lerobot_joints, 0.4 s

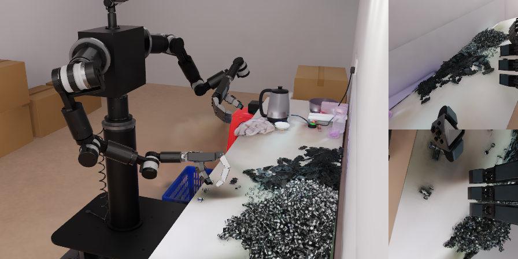R joints 99 -95 -95 -51 18 -33 -54, 456 -98 51, 16 -31 -94, -89 37 -27, 39, tips -109 -66 131, -107 -109 131, -82 -128 131, -60 -147 125. L joints -83 -44 -144 93 -99 -135 -28, 421 437 234, 94 0 -35, 1 -100 3, 114, tips -112 41 144, -161 175 130, -136 197 130, -109 215 121. Camera 932 -1682 907, -32 88 -34, 94 34 0
{"right_j1.pos": 99.1, "right_j2.pos": -94.6, "right_j3.pos": -94.6, "right_j4.pos": -50.5, "right_j5.pos": 18.3, "right_j6.pos": -32.7, "right_j7.pos": -53.5, "right_grip.pos": 34, "right_thumb_x.pos": -109.1, "right_thumb_y.pos": -65.6, "right_thumb_z.pos": 130.6, "right_index_x.pos": -106.6, "right_index_y.pos": -108.9, "right_index_z.pos": 130.7, "right_middle_x.pos": -82.3, "right_middle_y.pos": -127.5, "right_middle_z.pos": 131.0, "right_ring_x.pos": -59.9, "right_ring_y.pos": -147.2, "right_ring_z.pos": 124.5, "left_j1.pos": -82.9, "left_j2.pos": -43.6, "left_j3.pos": -143.9, "left_j4.pos": 93.4, "left_j5.pos": -99.3, "left_j6.pos": -135.0, "left_j7.pos": -27.7, "left_grip.pos": 100, "left_thumb_x.pos": -111.6, "left_thumb_y.pos": 41.5, "left_thumb_z.pos": 144.1, "left_index_x.pos": -161.1, "left_index_y.pos": 174.6, "left_index_z.pos": 129.8, "left_middle_x.pos": -135.9, "left_middle_y.pos": 196.8, "left_middle_z.pos": 129.6, "left_ring_x.pos": -109.2, "left_ring_y.pos": 215.4, "left_ring_z.pos": 121.2}

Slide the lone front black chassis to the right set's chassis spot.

{"right_j1.pos": 118.6, "right_j2.pos": -90.5, "right_j3.pos": -109.3, "right_j4.pos": -40.4, "right_j5.pos": 15.2, "right_j6.pos": -16.4, "right_j7.pos": -41.5, "right_grip.pos": 59, "right_thumb_x.pos": -109.3, "right_thumb_y.pos": -58.3, "right_thumb_z.pos": 135.7, "right_index_x.pos": -123.5, "right_index_y.pos": -129.7, "right_index_z.pos": 136.0, "right_middle_x.pos": -99.3, "right_middle_y.pos": -149.9, "right_middle_z.pos": 136.0, "right_ring_x.pos": -75.4, "right_ring_y.pos": -169.2, "right_ring_z.pos": 128.9, "left_j1.pos": -82.9, "left_j2.pos": -43.6, "left_j3.pos": -143.9, "left_j4.pos": 93.4, "left_j5.pos": -99.3, "left_j6.pos": -135.0, "left_j7.pos": -27.7, "left_grip.pos": 100, "left_thumb_x.pos": -111.7, "left_thumb_y.pos": 41.4, "left_thumb_z.pos": 144.2, "left_index_x.pos": -160.6, "left_index_y.pos": 174.1, "left_index_z.pos": 130.0, "left_middle_x.pos": -135.4, "left_middle_y.pos": 196.2, "left_middle_z.pos": 130.0, "left_ring_x.pos": -108.6, "left_ring_y.pos": 214.6, "left_ring_z.pos": 121.6}
